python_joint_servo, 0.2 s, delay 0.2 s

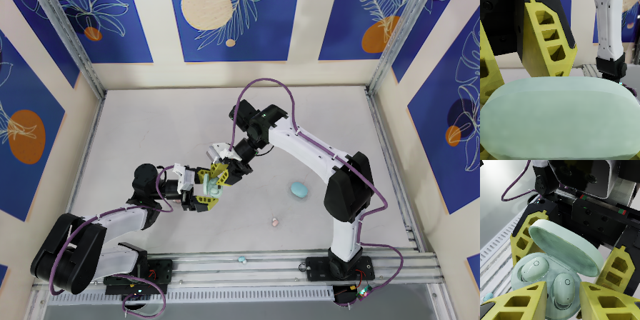R joints 41 108 100 -69 -57 -73, 201 56 232, -47 71 -53, 84 53 -3, 23. L joints -21 72 16 55 69 1, 182 63 202, -1 -100 -1, -100 1 1, 58. Camera -179 -9 961, 52 0 -86, -2 -100 -1
right.servo_j([0.720, 1.891, 1.740, -1.211, -0.994, -1.274])
right.gripper.move(0.023)
left.servo_j([-0.368, 1.250, 0.274, 0.966, 1.211, 0.016])
left.gripper.move(0.058)

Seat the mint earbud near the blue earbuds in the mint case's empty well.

right.servo_j([0.731, 1.881, 1.736, -1.188, -0.978, -1.257])
right.gripper.move(0.024)
left.servo_j([-0.368, 1.250, 0.274, 0.965, 1.211, 0.016])
left.gripper.move(0.018)
